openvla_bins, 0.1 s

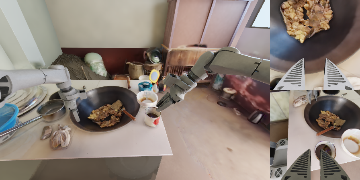R 139 103 643, -54 66 53, 16 -54 83, 30. L -411 188 779, -4 81 59, 48 53 -70, 67. Base. Camera 621, 2 -84 -55

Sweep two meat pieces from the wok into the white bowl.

128 128 128 128 128 128 69 128 128 128 128 128 128 144 128 128 126
